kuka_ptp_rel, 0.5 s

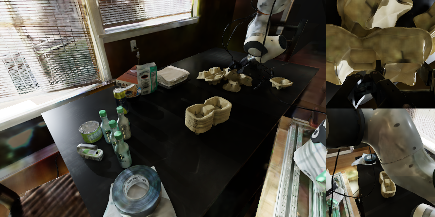R joints -34 46 -22 -105 123 151 -96, 438 -573 99, 62 -36 -69, 74 56 37, 58. Camera 199 506 540, 50 -64 -58, -80 -59 -4

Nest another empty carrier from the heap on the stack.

PTP_REL {A1 0.80, A2 -5.39, A3 -0.15, A4 -2.06, A5 -5.93, A6 2.21, A7 5.23}
GRIP(17.8)
